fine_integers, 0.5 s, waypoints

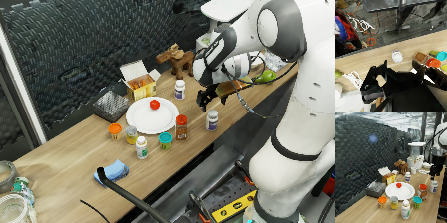R 426 -135 114, -1 1 -100, 11 99 1, 82. Camera -209 529 995, 58 -41 -71, -58 -82 0
42569,-13459,11427,-1745,-31273,-121,8180

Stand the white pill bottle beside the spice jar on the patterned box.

42825,-13697,4659,-1709,-31262,-74,8180
